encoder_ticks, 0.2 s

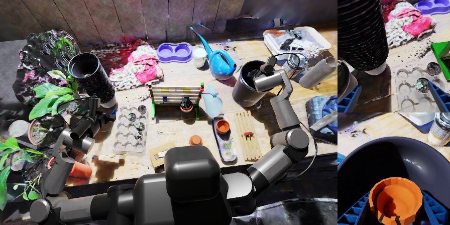R joints -72 -80 49 -69 -64 67 -49, 573 -516 226, 57 -30 -77, -47 -88 0, 77. L joints 0 78 20 -125 70 56 70, 455 340 237, 78 -17 -60, -23 -97 -2, 101. Camera 19 30 1137, 39 -2 -92, -9 -100 -2
1233,1143,2606,1268,1317,2806,1486,77,2046,2938,2279,622,2846,2689,2845,101

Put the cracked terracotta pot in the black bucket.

1232,1144,2605,1269,1322,2809,1492,97,2046,2938,2279,622,2846,2689,2845,101
